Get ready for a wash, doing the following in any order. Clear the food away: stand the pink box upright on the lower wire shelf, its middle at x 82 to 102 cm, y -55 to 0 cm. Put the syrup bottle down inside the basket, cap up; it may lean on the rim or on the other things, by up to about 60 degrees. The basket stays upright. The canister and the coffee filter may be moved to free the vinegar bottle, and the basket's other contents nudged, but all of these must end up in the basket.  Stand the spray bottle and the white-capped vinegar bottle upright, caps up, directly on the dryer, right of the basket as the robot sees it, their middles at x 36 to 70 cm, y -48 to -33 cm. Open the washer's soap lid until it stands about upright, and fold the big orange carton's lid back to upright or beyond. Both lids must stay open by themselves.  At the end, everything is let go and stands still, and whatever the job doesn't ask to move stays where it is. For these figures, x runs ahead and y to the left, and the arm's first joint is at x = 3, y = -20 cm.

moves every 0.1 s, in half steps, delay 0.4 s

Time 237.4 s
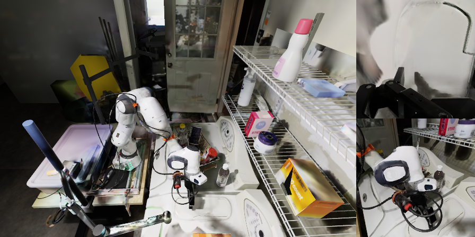C539 R513750361497590456496544590084e439623443

R499496506
R497494502
R496494500
R497494499
hold
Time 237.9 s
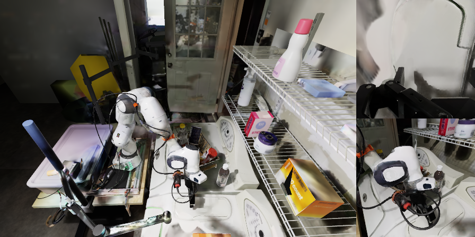C539 R515750363500590456498544590084e439623443

hold
hold
hold
hold
R499504491497502502500
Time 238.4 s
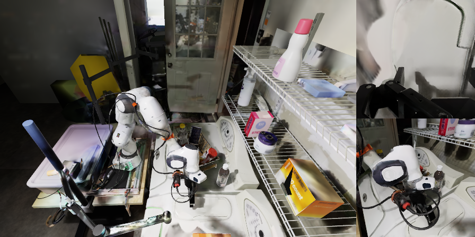C539 R515749363501590456498544590084e438622443

R496506483494502502500
R498506478494502502500
R499506477
R503506479
R506504480
R508494479
R509484477
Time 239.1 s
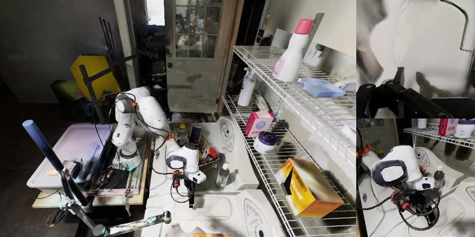C539 R514749362501589455498545589084e438622443

R510472475
R509464473
R506452468
R505438459
R505422440
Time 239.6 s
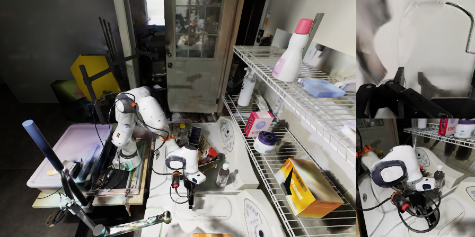C539 R513748360500589454499546589084e438622443

R504410424
R504408402
R503412389
R502434395
R503456411
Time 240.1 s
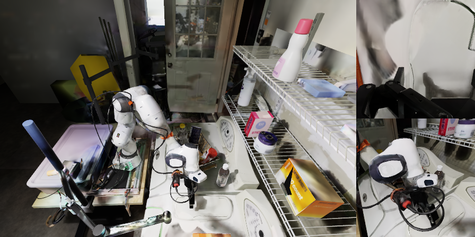C539 R514743359501589454499546589084e435621443

R507476432
R511490446
R513498454
R514502458
R515504460
